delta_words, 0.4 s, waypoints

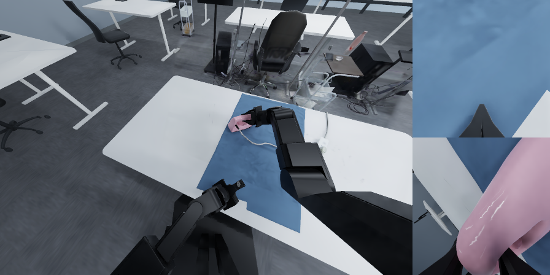R 209 509 432, -64 62 45, 19 70 -69, 34. L 116 576 66, 62 72 31, 45 0 -89, 0. Base. Camera 590, -1 86 51, 100 1 0

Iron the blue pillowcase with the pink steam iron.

R right 4 up 2 away 10 close 34 L left 1 down 2 tipleft 1
